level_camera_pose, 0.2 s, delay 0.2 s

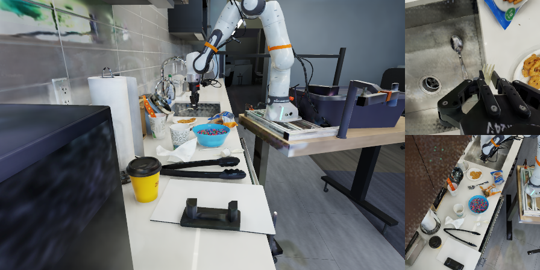R -45 319 1414, 5 100 -3, -27 -1 -96, 23. Camera 380, 0 34 94, 100 -1 0
R489580603505600497473499404023

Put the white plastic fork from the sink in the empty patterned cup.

R491570585516598493459500409000
